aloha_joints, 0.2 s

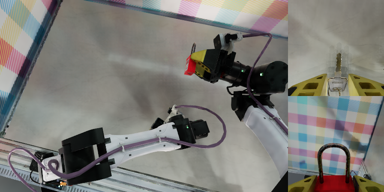R joints 11 107 66 56 -75 97, 395 -63 294, 7 100 7, 15 6 -99, 38. L joints -62 128 99 -68 -11 -43, 213 -30 26, 11 21 -97, -33 -92 -23, 22. Camera 142 16 748, 26 6 -96, 23 -97 1
[-1.088, 2.236, 1.730, -1.188, -0.199, -0.751, 0.24, 0.195, 1.860, 1.155, 0.970, -1.303, 1.686, 0.41]

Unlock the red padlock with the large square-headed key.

[-1.087, 2.210, 1.755, -1.214, -0.197, -0.751, 0.17, 0.195, 1.860, 1.155, 0.970, -1.303, 1.686, 0.00]
